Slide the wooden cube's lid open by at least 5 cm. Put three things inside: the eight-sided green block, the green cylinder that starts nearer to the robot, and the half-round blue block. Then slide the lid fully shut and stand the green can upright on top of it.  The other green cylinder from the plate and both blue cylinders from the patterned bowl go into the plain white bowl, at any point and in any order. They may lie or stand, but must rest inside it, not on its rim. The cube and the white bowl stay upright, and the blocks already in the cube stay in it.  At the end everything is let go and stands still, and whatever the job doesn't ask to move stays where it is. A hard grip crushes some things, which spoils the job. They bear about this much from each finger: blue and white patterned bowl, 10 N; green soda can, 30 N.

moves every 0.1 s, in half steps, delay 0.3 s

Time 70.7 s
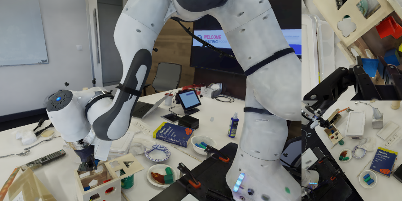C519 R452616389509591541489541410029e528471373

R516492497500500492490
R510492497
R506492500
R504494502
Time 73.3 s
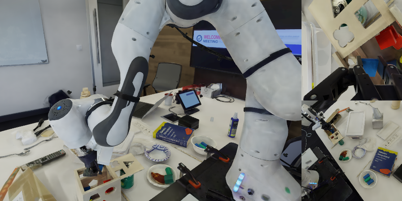C519 R456625391515591539492541409029e524476375

R475564514504500508490
R475564512504500508490
R476564507504500506490
R476566507504498506490
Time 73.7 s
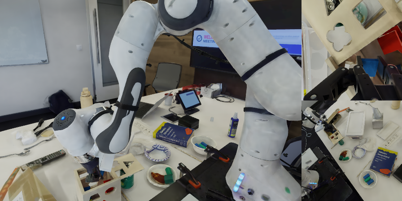C519 R456633393515591539492541409029e520481376

R474566506504498506490
R474568506504498506490
R474562506506498506490
R474558506506498508490
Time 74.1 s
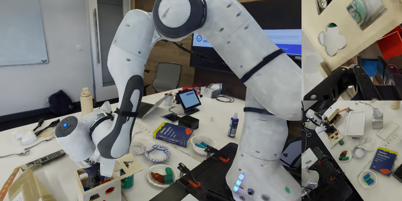C519 R457639394515591539492540409029e518486377

R480544503506498508490
R486534501504498508490
R486526503504498506490
R486520503504498506490
